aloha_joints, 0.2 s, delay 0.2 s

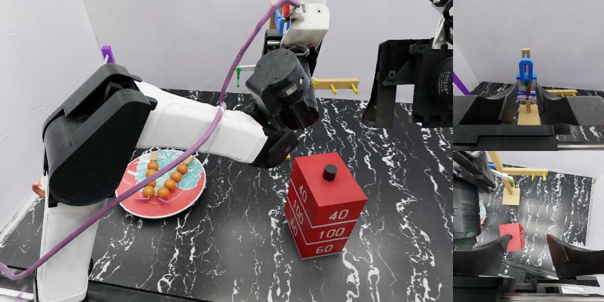R joints 33 62 76 -49 17 13, 272 -174 306, 82 18 -54, 21 -98 -1, 90. L joints -51 116 82 66 -55 29, 438 -1 315, 95 15 28, 16 -99 -2, 40. Camera -106 12 552, 72 13 -68, 16 -99 -2
[-0.894, 2.019, 1.423, 1.148, -0.962, 0.507, 0.44, 0.582, 1.077, 1.321, -0.849, 0.294, 0.226, 1.00]

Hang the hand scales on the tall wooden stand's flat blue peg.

[-0.871, 2.035, 1.419, 1.163, -0.948, 0.471, 0.28, 0.582, 1.077, 1.321, -0.849, 0.294, 0.226, 1.00]
